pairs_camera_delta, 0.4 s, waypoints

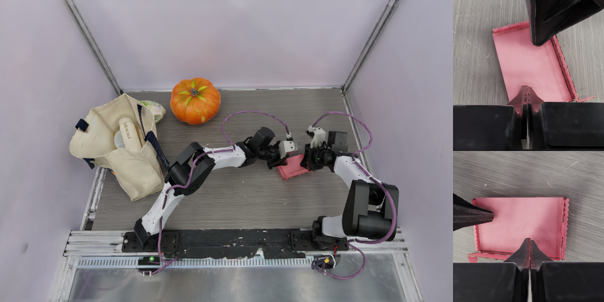R 313 50 1012, -35 -8 93, 93 -18 33, 0. L 244 48 1026, 89 19 41, 4 86 -50, 0. Camera 962, -2 -50 -87

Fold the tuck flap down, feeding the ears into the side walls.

R: position x=+5 y=+12 z=-9 rotation rx=+1.3 ry=-0.5 rz=+0.3 | L: position x=+0 y=+0 z=+0 rotation rx=+0.0 ry=+0.1 rz=+0.0
